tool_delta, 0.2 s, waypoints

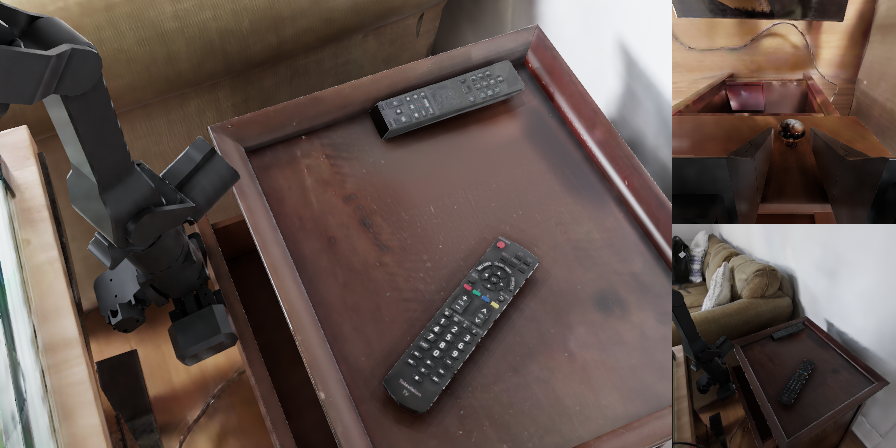R -146 843 424, 20 98 8, -37 0 93, 34. Camera 1013, 0 85 53, 100 0 0

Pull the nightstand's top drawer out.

R497499486500502499501
